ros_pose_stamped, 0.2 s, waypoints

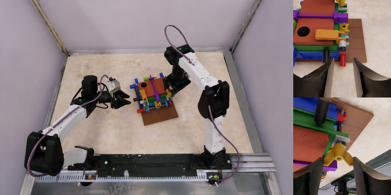R 328 -119 147, -6 -1 -100, -81 -59 6, 49. L 270 97 180, 22 -94 -25, -97 -24 6, 32. Camera -159 -17 945, 49 3 -87, 0 -100 -3
right_pose: {position: {x: 0.3284, y: -0.1186, z: 0.1472}, orientation: {x: 0.891, y: -0.452, z: -0.026, w: 0.020}}
right_gripper: {position: 0.0492}
left_pose: {position: {x: 0.2700, y: 0.0965, z: 0.1795}, orientation: {x: 0.634, y: -0.473, z: 0.469, w: 0.394}}
left_gripper: {position: 0.0324}

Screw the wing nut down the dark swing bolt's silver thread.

right_pose: {position: {x: 0.3282, y: -0.1194, z: 0.1452}, orientation: {x: 0.827, y: -0.562, z: -0.019, w: 0.016}}
right_gripper: {position: 0.0074}
left_pose: {position: {x: 0.2699, y: 0.0963, z: 0.1798}, orientation: {x: 0.633, y: -0.473, z: 0.468, w: 0.395}}
left_gripper: {position: 0.0327}
